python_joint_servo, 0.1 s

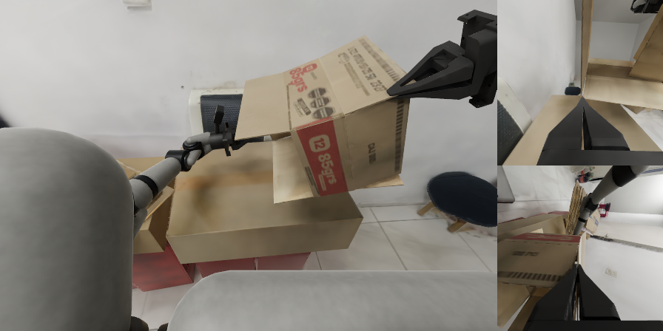R joints -64 98 -45 -119 -7 -74 -15, 340 -151 423, 8 86 -50, 0 50 87, 2. L joints -30 27 -32 -64 51 -19 -77, 585 43 166, 6 -99 13, -100 -6 4, 0. Torso joints 581. Base. Camera 64 60 548, 71 -1 -70, 0 -100 1
right.servo_j([-1.121, 1.715, -0.789, -2.079, -0.118, -1.288, -0.261])
right.gripper.move(0.002)
left.servo_j([-0.517, 0.466, -0.562, -1.120, 0.884, -0.324, -1.341])
left.gripper.move(0.000)
torso.move(0.581)
base.move(0.000, 0.000, 0.000)

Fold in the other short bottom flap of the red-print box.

right.gripper.move(0.000)
left.servo_j([-0.578, 0.328, -0.482, -0.935, 0.820, -0.322, -1.417])
